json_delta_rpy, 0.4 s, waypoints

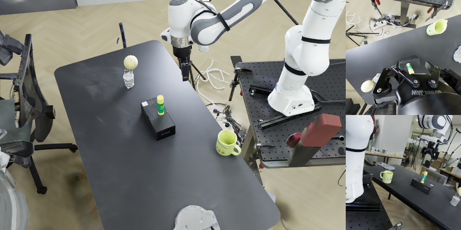R 505 -11 295, -7 6 -100, -7 100 7, 83. Camera 621 921 1206, -5 -61 -79, -100 7 0

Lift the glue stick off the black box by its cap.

{"arm": {"position": {"x": 106.2, "y": 28.8, "z": -48.6}, "rotation": {"roll": -3.7, "pitch": -4.3, "yaw": -4.4}}}
